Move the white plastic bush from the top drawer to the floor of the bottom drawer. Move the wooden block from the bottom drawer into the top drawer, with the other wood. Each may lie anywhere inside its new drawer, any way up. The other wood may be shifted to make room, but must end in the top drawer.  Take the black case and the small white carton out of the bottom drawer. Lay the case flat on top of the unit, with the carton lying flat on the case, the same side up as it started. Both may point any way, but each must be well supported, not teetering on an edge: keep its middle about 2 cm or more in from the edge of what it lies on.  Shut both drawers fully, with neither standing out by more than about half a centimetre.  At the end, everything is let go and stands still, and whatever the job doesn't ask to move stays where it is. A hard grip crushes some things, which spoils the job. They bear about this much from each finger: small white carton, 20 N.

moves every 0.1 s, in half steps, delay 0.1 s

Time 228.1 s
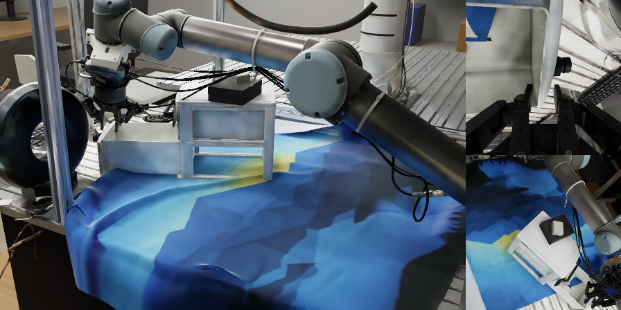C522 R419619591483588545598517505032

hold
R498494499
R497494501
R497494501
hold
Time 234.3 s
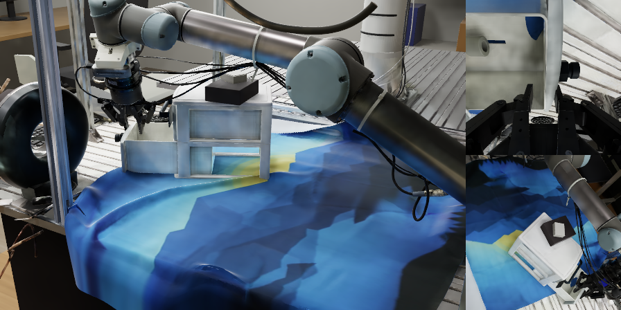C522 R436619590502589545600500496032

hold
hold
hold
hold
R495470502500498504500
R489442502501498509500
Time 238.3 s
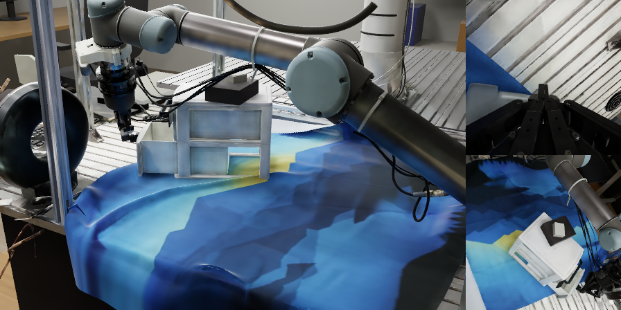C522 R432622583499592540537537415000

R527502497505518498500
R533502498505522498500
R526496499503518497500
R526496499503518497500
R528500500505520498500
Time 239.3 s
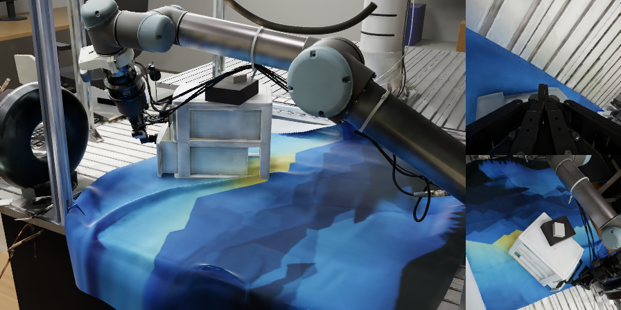C522 R445622582516589544511542410000

R522498498505516498500
R520502499504514500500
R511500498503508499500
R511500500503508499500
R513496501503508499500
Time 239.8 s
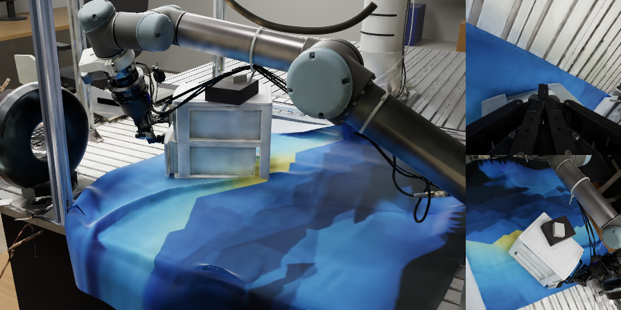C522 R449622582521587544503545411000

R515502499503510499500
R513504499503508499500
R511498500503508499500
R511500500503506499500
R508498501
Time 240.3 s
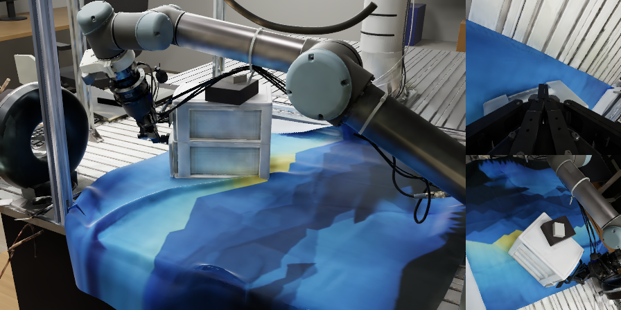C522 R451622582524586544498546411000

R509502499501502498500
R506496500
R508496501501504498500
R508500501
R506498502
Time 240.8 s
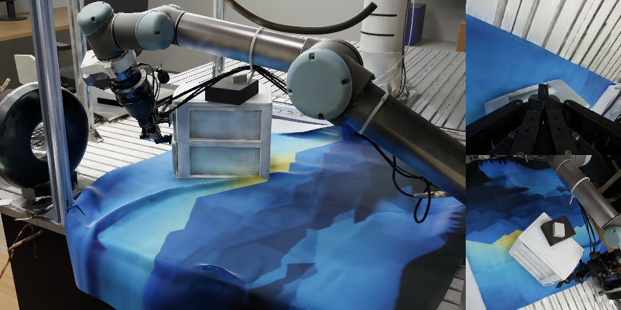C522 R453622582526586544496546411000

R504502501
R503496503
R506496502
R506496502501502498500
R506496502
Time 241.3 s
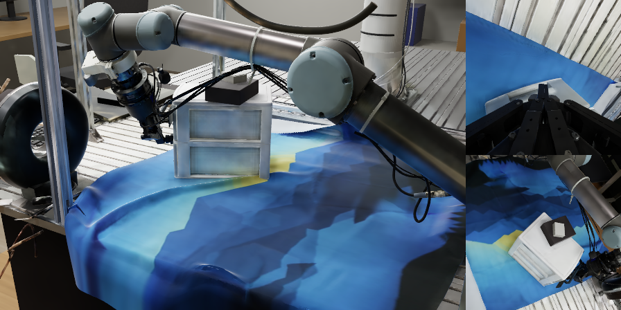C522 R454623582526586544496546411000

R506496502
R508502501
R506496502
R506496502501500498500
R506496502
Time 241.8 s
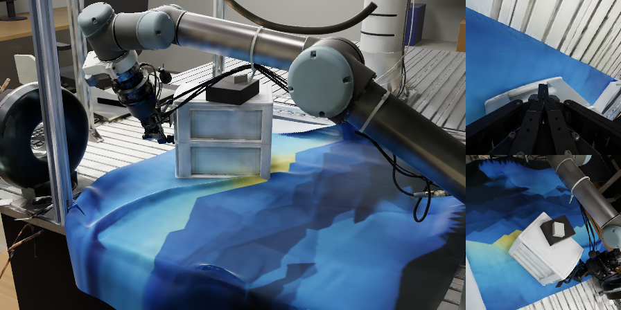C522 R455622582527586544496546412000

R504498501
hold
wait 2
R491494496501498503500
R481488493500496506500
R472484489498496510500
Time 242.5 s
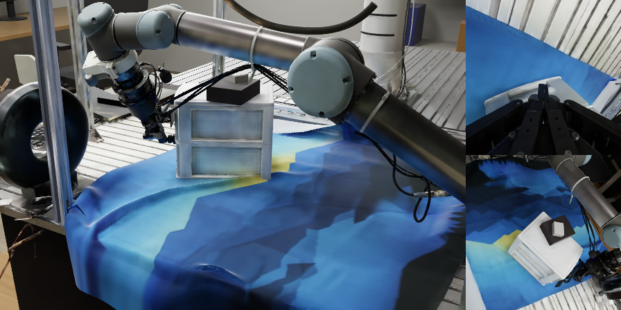C522 R454622581526586544497547412000

R470482489498496512500
R472484489498496510500
R465450468494492517540
R458420448488488525540
R462392432482488530540
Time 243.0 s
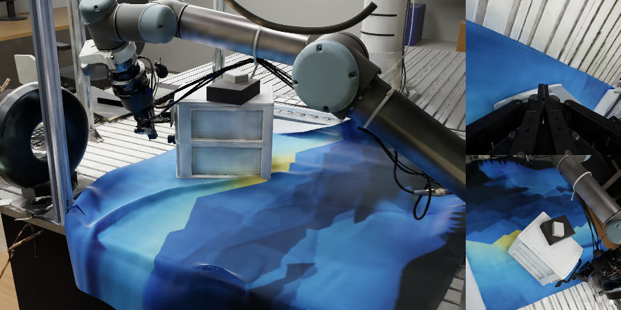C522 R446611574511591540496541409019

R473390432481488527540
R482408442483492521540
R485424454487494517540
R491460477493498508538
R497482492497498503526
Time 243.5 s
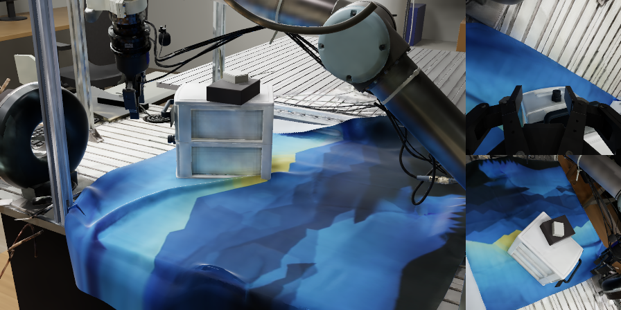C522 R443595564497595531496531405074

R499498502499500502514
hold
R500496500
R500496500
hold
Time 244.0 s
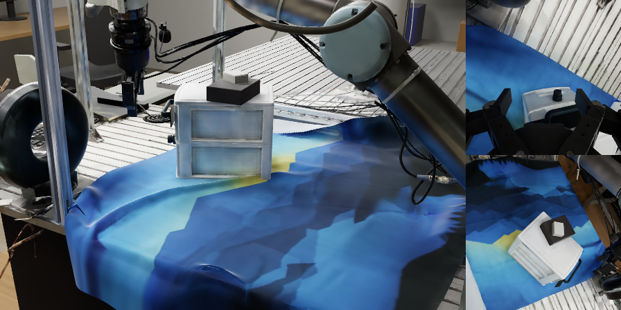C522 R443595564497595531496531405088

hold
hold
hold
hold
hold
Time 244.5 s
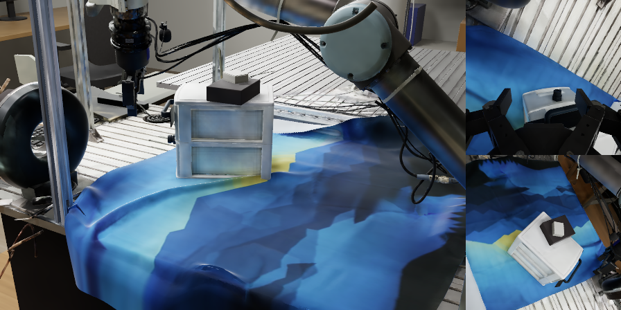C522 R443595564496595531496531405088

hold
hold
hold
hold
hold
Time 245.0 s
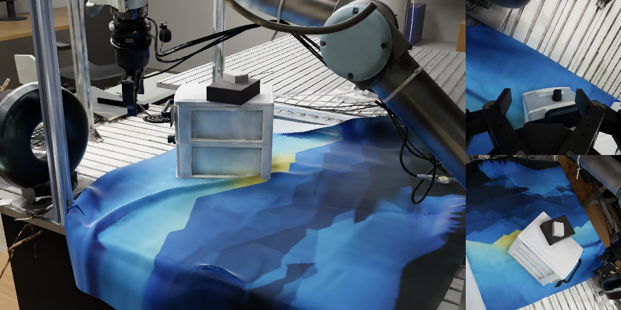C522 R443595564496595531496531405088

hold
hold
hold
hold
hold
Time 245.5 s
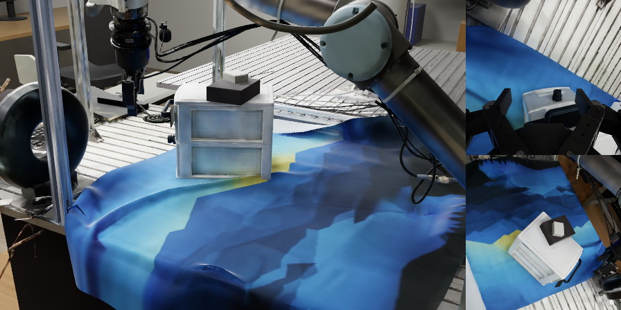C522 R443595564496595531496531405088

done
